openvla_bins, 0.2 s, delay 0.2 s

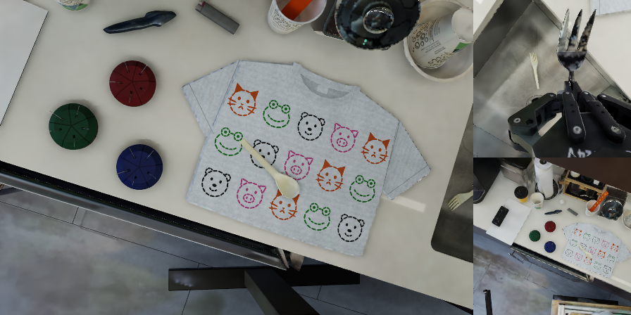R 500 21 835, -15 1 99, -40 -91 -5, 9. Camera 1010, 15 -1 -99

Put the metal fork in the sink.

143 129 146 129 128 122 0
